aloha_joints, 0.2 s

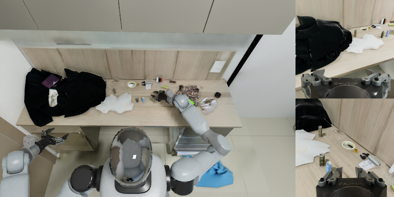R joints -11 43 -21 87 40 -28 -26, 659 -107 96, 60 60 -53, 77 -62 16, 33. L joints 137 -50 -113 -122 -59 30 45, 298 460 200, 77 -28 -58, -35 -94 -1, 101. Camera -137 -37 1195, 56 -2 -83, -1 -100 2
[2.394, -0.879, -1.964, -2.125, -1.022, 0.528, 0.784, 1.00, -0.195, 0.752, -0.362, 1.519, 0.703, -0.496, -0.454, 0.33]

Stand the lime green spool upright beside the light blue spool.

[2.394, -0.879, -1.964, -2.125, -1.022, 0.528, 0.784, 1.00, -0.104, 0.744, -0.426, 1.419, 0.664, -0.471, -0.556, 0.33]
